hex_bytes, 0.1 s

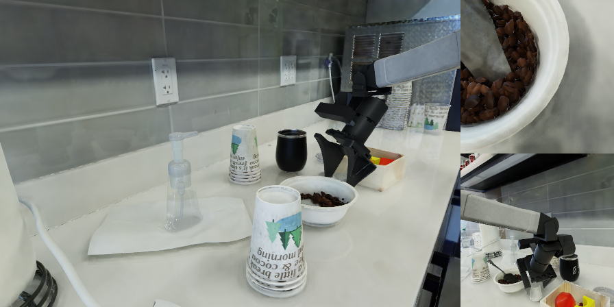R 248 282 633, -59 76 -26, -38 2 92, 68. Camera 315, -1 31 95, 100 3 0

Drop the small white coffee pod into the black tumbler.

800800800800800800159
